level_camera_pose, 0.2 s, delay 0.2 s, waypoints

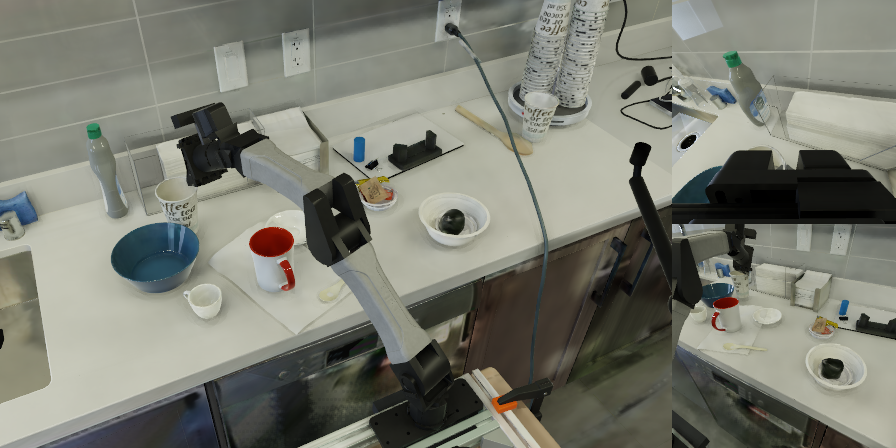R -314 792 1059, -66 51 55, 69 12 71, 4. Camera 921, 0 65 76, 100 1 0
R422698515434551555569512571004

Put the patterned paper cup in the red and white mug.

R433685512434550556569512572003
